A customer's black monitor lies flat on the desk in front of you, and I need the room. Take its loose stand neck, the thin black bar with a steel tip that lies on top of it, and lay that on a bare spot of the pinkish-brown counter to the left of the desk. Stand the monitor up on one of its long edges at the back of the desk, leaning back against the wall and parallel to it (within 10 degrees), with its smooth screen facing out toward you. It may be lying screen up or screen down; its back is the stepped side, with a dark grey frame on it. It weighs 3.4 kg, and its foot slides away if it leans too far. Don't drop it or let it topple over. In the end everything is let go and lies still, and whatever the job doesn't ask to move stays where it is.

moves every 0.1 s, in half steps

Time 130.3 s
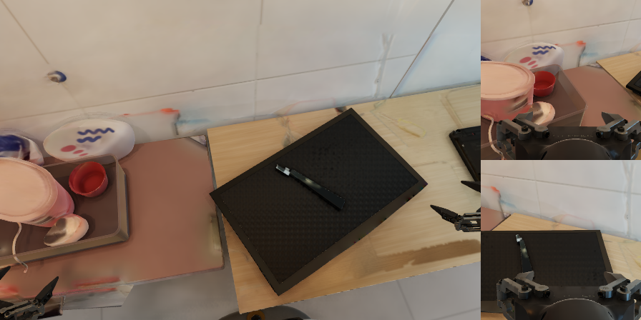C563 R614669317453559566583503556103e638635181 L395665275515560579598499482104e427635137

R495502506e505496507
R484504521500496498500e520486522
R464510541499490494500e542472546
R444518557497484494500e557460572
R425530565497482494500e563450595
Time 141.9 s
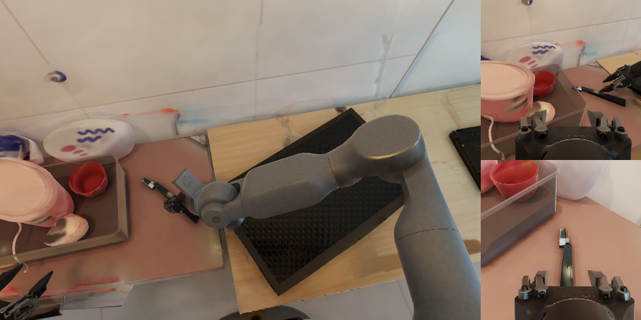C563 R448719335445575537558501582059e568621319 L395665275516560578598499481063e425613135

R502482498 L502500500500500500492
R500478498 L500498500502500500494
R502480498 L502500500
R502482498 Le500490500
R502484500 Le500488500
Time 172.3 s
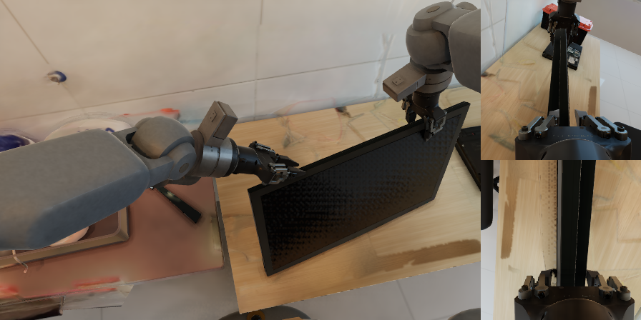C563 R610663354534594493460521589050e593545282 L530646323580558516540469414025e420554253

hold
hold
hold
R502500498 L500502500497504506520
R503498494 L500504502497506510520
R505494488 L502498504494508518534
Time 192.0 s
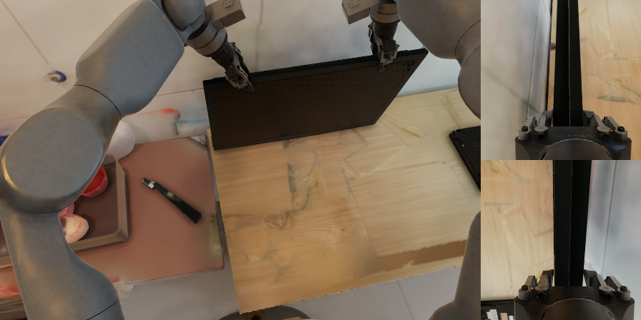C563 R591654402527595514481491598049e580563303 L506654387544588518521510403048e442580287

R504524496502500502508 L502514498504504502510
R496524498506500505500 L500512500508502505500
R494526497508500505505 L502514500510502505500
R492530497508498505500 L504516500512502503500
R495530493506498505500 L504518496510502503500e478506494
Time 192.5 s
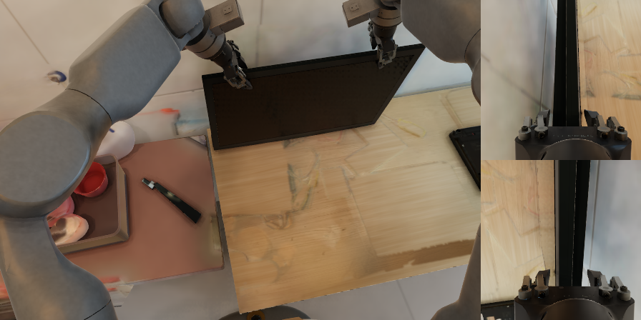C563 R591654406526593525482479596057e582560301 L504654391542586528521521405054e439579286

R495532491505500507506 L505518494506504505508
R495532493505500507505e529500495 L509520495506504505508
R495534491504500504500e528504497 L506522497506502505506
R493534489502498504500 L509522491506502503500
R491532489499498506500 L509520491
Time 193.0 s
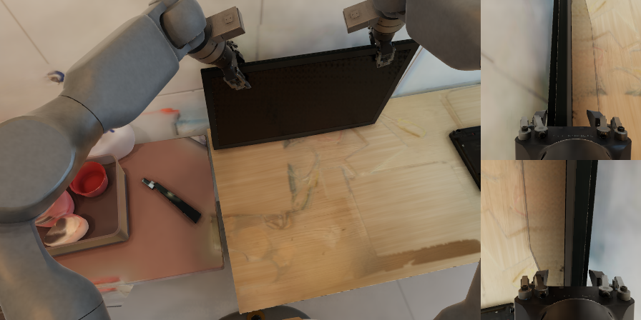C563 R591654409525591534482470594062e586559299 L504654394540584536520530407062e435579284

R493532487501500506508 L507518489504504502507
R493530491505500507508 L505518492508502505507e482510496
R491532489505498507505 L505520492508502505505e480510494
R491532487506498505500 L511522489508504503500
R492532483 L510522485
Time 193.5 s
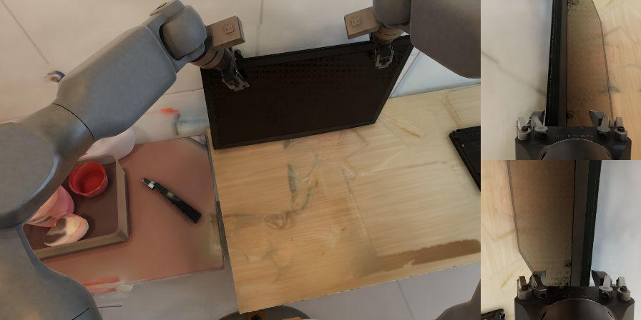C563 R590655411523587542483461590069e589557297 L502654396538581545520540411069e431580283

R492532483500498504507 L510524483502504504506
R491534489503500506507 L509524489504502504506
R491536489503500506505 L507524489506502505500
R489536487503498506506 L507524489506502505505
R491534487505498507505 L507526487506504505500
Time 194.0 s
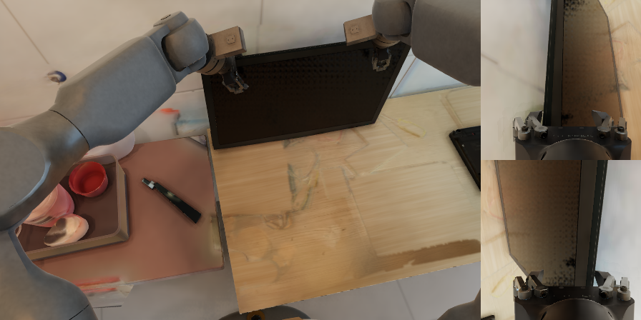C563 R590656413522584550483453586077e592557295 L502655398537577552519548415077e429580282

R494532481 L510524483
R492532479494500503500 L508522481
R492530481492500503500 L510522481494502501500
R492530481494498503500 L510522483494502501500
R494530481494498503500 L508522483494502501500
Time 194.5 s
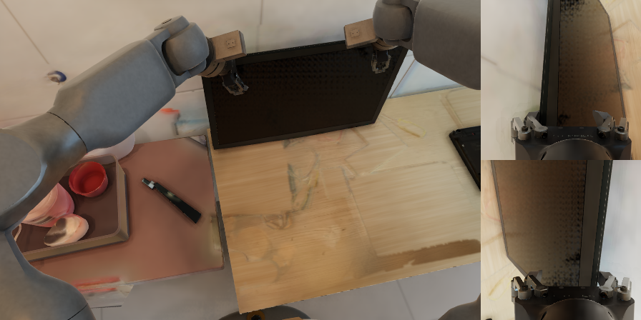C563 R589657413520583552484451586080e593557295 L502655398537577553518550415080e428580281

R496526482494500501500 L508520485
R495522485 L507518487
R497520488 L507516489
R497520488 L505516488
R497518488 L505516488
R497518488 L507516489
R497518488 L507516489
R497518488 L505516488
R497518488 L505516488
R497518488 L507516489
R497518488 L507516489
R497518488 L505516488
R497518488 L505516488
R497514492 L505512490
R497510494 L505508492
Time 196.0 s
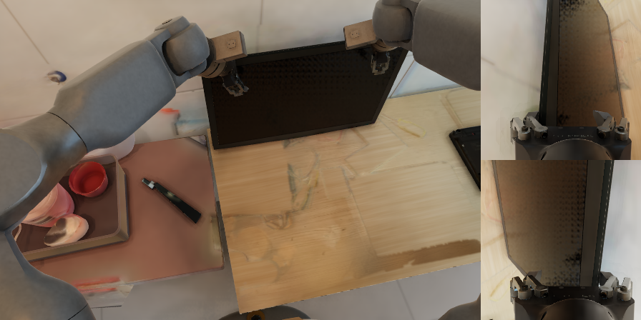C563 R589657413520584551484451586082e593557295 L502655397536577552518549415081e428580281

R496504496 L505502494
R496498500 L504496498
R496492502 L504492498
R498486504 L504486502
R497478506 L502480504
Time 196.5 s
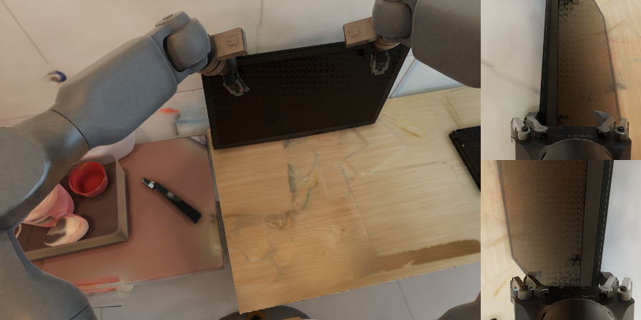C563 R588657412520585548484454587081e592556295 L503655396537579550517547413080e429580281

R499472508 L500474504
R499466508 L497468506
R501464508 L499468506
R501462508 L499464506
R503460508 L499462506
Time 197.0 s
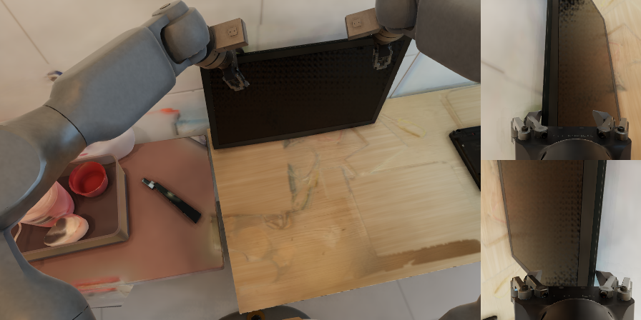C563 R588652411520585548484455588081e592555294 L503650396536579550517547413080e430578281

R503468508 L501472506
R503468506 L502472504
R503464506 L500468504
R503456508 L499458506
R503466508 L497470506
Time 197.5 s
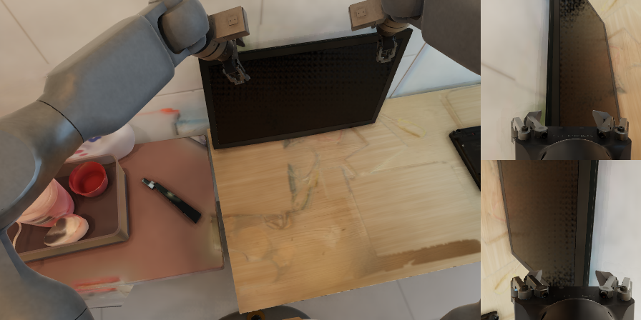C563 R588646411520585548484455588081e592553292 L503644396537579550517547413080e430575280

R506468505 L500472502
R506466499 L500468498
R504460496 L500462496
R505462494 L500462496
R504470498 L498472498
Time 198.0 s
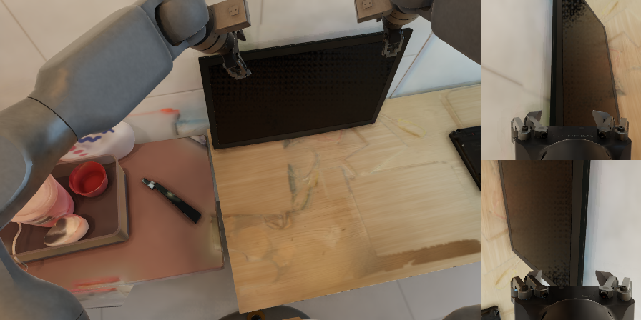C563 R588640409520585548484454587081e592550289 L504638394536579550517547413080e430572278

R505472494 L501472494
R505470490 L499472488
R505466486 L502466484
R507468487 L504466484
R508468485 L504468484
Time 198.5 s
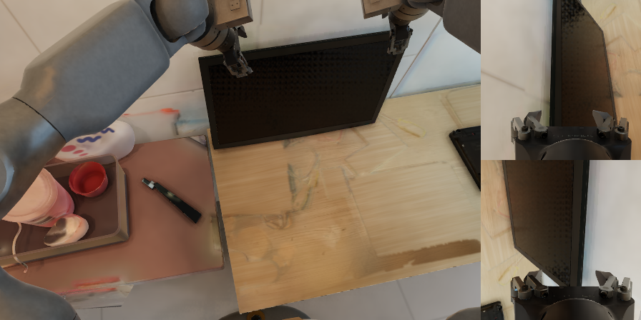C563 R589634405520585548484454587081e593547284 L504632390536579550517547413080e429569275

R507476493 L501476490
R507478491 L501478488
R508478483 L504478484
R508474479 L506474480
R508474481 L504474480e498472476
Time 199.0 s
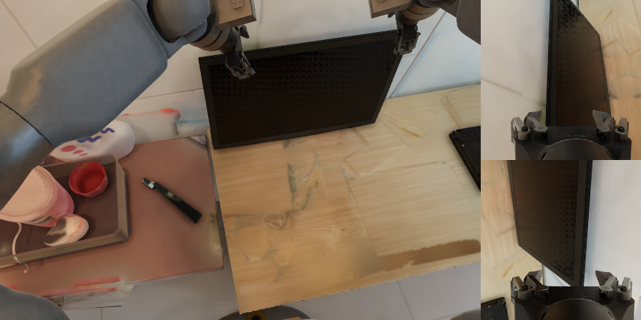C563 R590630401520585548484454587081e595544280 L506629386537579550517547413080e428566272

R510476479 L502476478e501468474
R508478485 L500478484
R507482489 L503484488
R507486491 L499488492
R507488493 L501488492
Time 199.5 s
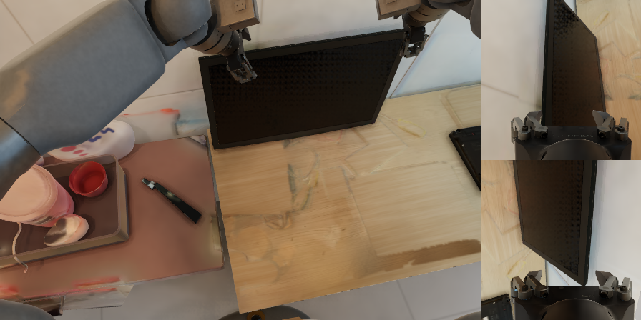C563 R591628396520585548484454587081e597542275 L506626381536579550517547413080e427562268

R505488492 L501486492e506480484
R505488494 L501486494e508476485
R507488495 L498488496
R507488495 L502490496
R506488497 L503490494
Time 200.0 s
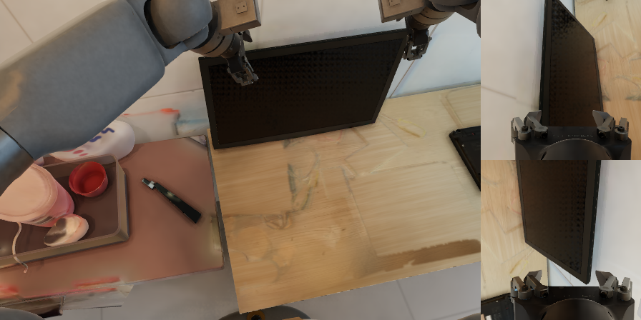C563 R591627394520585548484454587081e598541273 L507625379537579550517547413080e428559266

R504488496 L500488496
R507488495 L500488496e508482485
R507488495 L500486496e510478485
R506488497 L498488496
R504488496 L503490494
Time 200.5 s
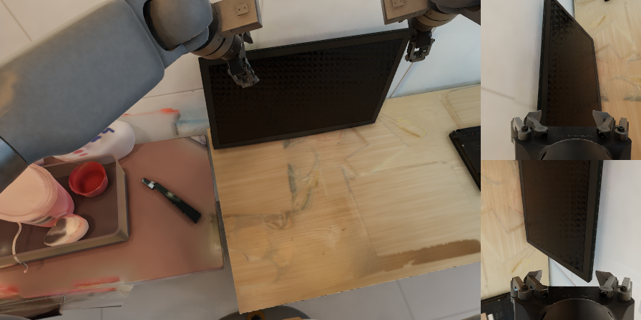C563 R592626392520585548484454587081e599540271 L507624376537579550517547413080e429556263

R505488494 L503490494
R504488498 L498490500
R504490502 L498490504
R504492504 L498490504e507490493
R504492504 L498490504e507490493
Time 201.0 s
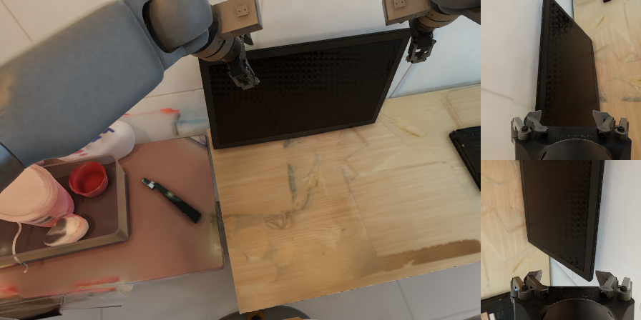C563 R592626391520585548484454587081e599540270 L507624376537579550517547413080e429555263

R504492504 L499492506
R504492504 L502494504
R502494504
R502496502
R502496502
hold
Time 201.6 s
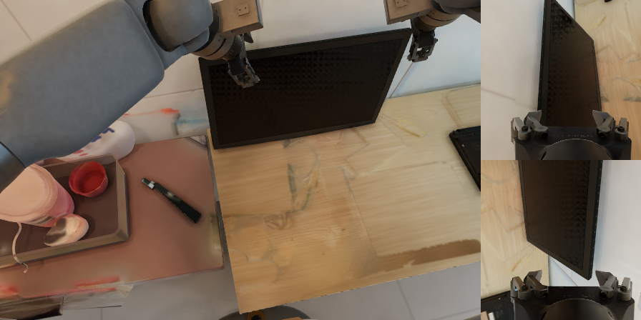C563 R592625391520585549484454587081e600540270 L507623376537578550517547414080e429554262

hold
hold
hold
hold
hold
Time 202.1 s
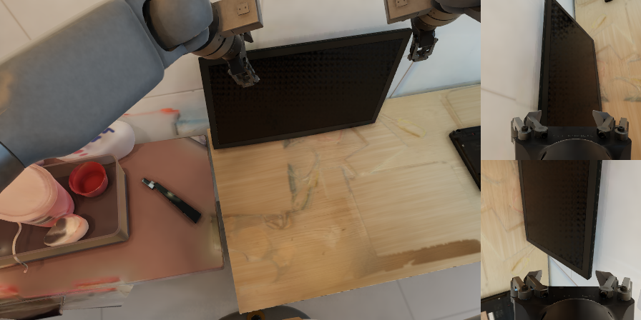C563 R593625391520585549484453587081e600540270 L507623376537578550517548414080e429554262

hold
hold
hold
hold
hold
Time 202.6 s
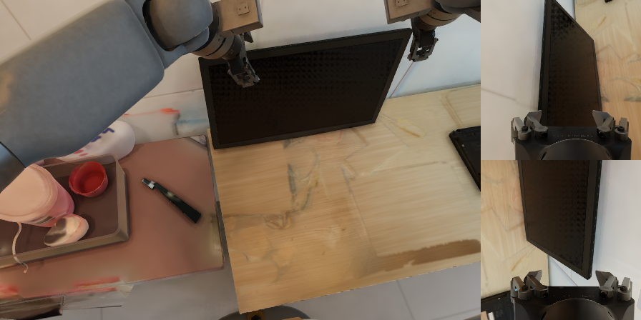C563 R593625391520585549484453587081e600540270 L507623376537578550517548414080e429554262

done
